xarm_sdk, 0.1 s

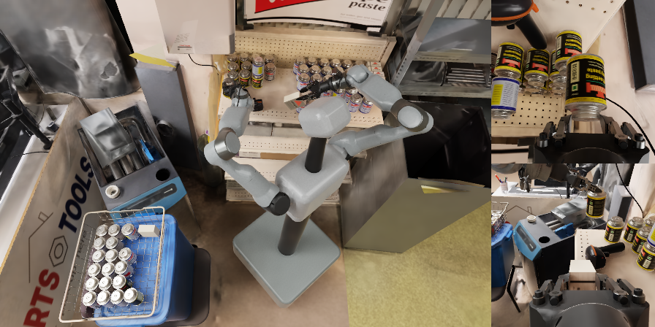R 346 -268 200, 60 56 -57, 71 -70 6, 39. L 645 -57 209, 83 -38 -41, 42 91 1, 45. Camera -381 694 1503, 39 -33 -86, -65 -76 0
right.set_servo_cartesian([346.4, -268.3, 200.3, 173.8, -54.7, 50.3])
right.set_gripper_position(368)
left.set_servo_cartesian([645.0, -56.5, 209.2, 178.8, 65.5, 154.2])
left.set_gripper_position(426)

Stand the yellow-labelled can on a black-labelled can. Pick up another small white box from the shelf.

right.set_servo_cartesian([346.4, -268.3, 200.2, 173.8, -54.6, 50.4])
right.set_gripper_position(0)
left.set_servo_cartesian([659.4, -88.1, 220.0, 180.4, 66.4, 149.6])
left.set_gripper_position(0)
